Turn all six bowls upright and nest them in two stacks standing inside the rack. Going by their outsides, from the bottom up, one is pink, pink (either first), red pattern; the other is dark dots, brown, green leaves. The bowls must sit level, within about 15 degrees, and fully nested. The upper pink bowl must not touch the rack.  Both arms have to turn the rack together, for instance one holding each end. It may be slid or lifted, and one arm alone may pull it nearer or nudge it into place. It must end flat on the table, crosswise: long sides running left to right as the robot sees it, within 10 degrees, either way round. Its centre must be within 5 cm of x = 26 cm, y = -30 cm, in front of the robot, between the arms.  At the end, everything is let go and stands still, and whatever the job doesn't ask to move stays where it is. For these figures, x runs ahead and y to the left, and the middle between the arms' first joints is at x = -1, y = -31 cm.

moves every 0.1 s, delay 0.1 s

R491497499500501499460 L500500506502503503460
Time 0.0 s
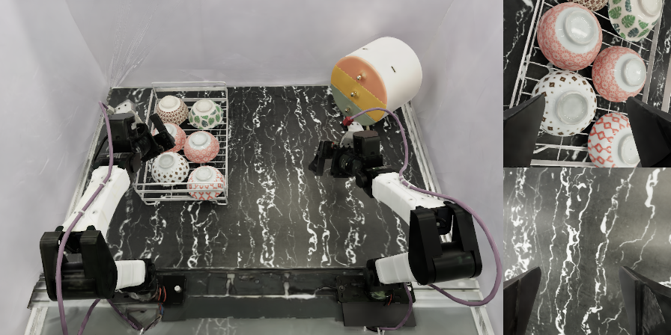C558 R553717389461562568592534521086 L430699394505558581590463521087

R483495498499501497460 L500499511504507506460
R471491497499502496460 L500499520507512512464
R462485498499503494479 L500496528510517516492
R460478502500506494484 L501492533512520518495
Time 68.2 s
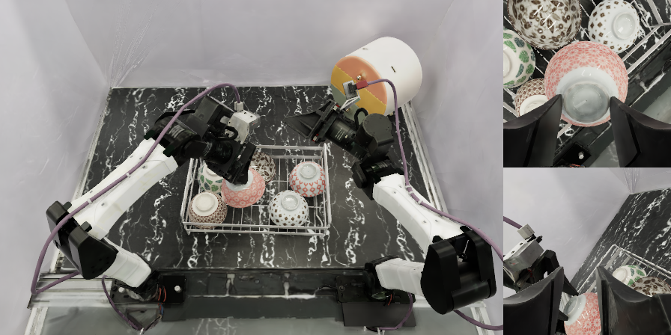C558 R521657385422490561535574557036 L489680359557578526570470435050

L503469512491491468490
L504469513492491467490
L505466513493491467490
L505464514494492466490
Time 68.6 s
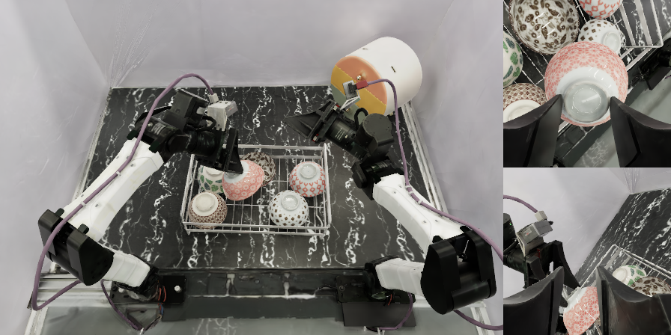C558 R521657385422490561535574557036 L487680364569568526570447451050

L505464514494492466490
L504464515495492466490
L504465515495492466490
L504464515496492466490
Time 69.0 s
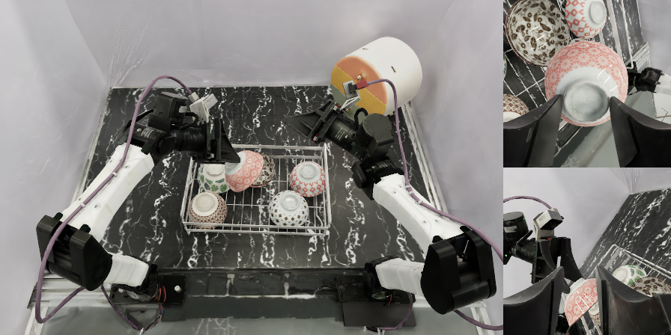C558 R521657385422490561535575557036 L486679368578555530562429466050

L504462516496492466490
R494500496500499500500 L503461516497492467490
R489500491501497500500 L502461516498492467490
R482500485501494500500 L501461515499492468490
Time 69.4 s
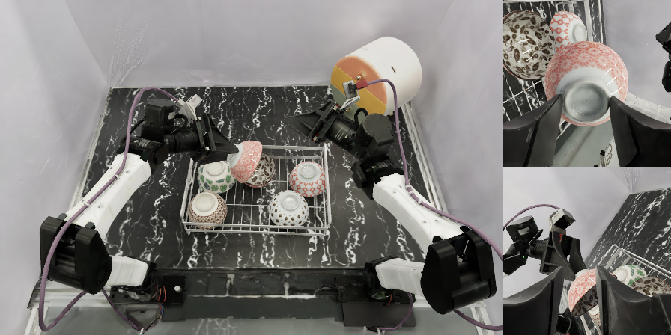C558 R521657385422490561535575557036 L486679374585538537546413484050

R478500481501492500500 L501460513500493470490
R480498482501493500500 L501459510502495475490
R483497484501494500500 L501459508504496478490
R486497486501495500500 L500462507505497481490
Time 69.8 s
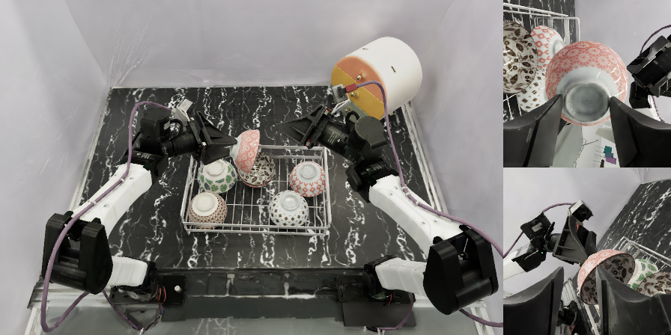C558 R515657381417491555531575559036 L486678378587523544527404497050

R487497487501495500500 L499468505504497484490
R489497489501496500500 L498471505504497486490
R490497490501497500500 L498474505504497488490
R491497491501497500500 L497477506504497489490
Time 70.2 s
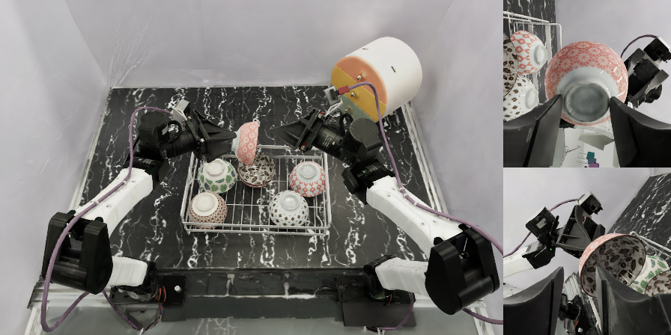C558 R511657377414491551528575560036 L487674380587512548514401500050

R493497493 L497479506505498492490
R496497496 L497480508503496490490
R498497498 L496481511502494487490
R499497498 L496482510502494488490
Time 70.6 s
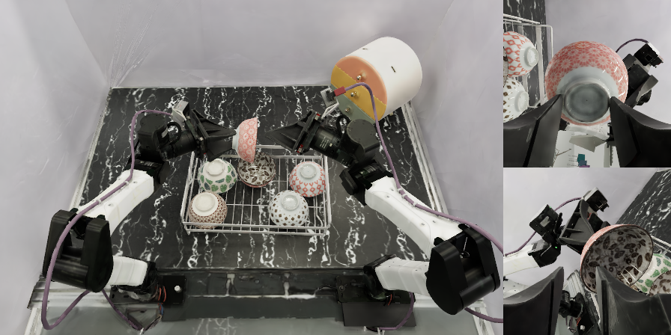C558 R510657376414491549527575561036 L487673381587508549507400503050

R499497498 L496481508504495491490
R499497498 L497478505506497494490
R500497499 L497476503508498496490
R500497500 L497479502507499496490
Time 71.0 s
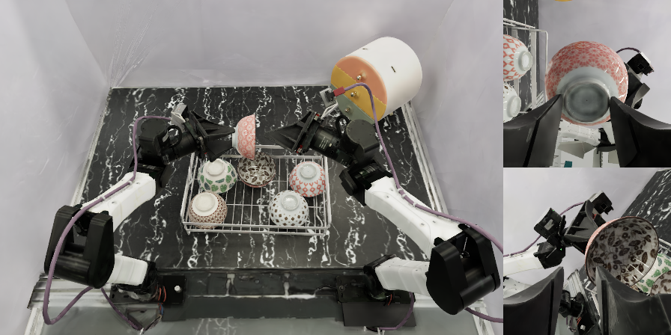C558 R509657376413491549527575561036 L487674382585505552502400506050

R501497500 L497480502507499497490
L497481501507499497490
L498485501506499498490
L498487501505499499490
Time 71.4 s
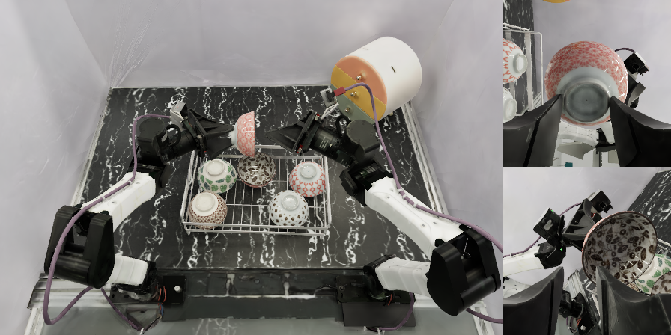C558 R509657376414491549527575561036 L486671383585502553500400504050

L499490500503500499490
L499493500
L500494500
L500495500
